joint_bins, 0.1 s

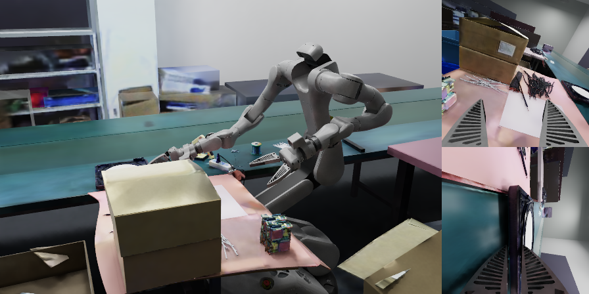R joints -58 -36 -44 -102 -51 -48 14, 696 -233 30, 93 -10 -34, 34 -3 94, 25. L joints 142 -17 -10 -168 -16 30 -10, 353 271 161, 93 3 -36, 14 -95 28, 119. Camera 1006 1629 822, -32 -88 -34, -94 34 0

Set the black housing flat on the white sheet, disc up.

128 128 128 128 128 128 128 0 128 128 128 128 128 128 128 252
